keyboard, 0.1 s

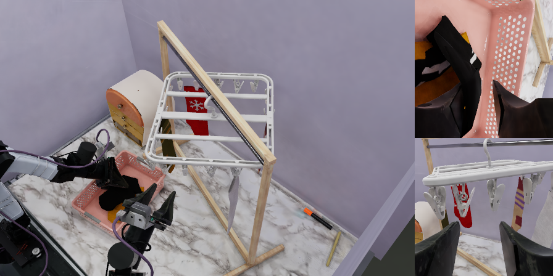R -110 906 593, 37 -41 84, 91 -1 -40, 50. L -301 1292 873, 78 57 25, 62 -75 -24, 34. Camera 1371, 0 76 65, 100 0 0

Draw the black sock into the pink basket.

R> f1 w1
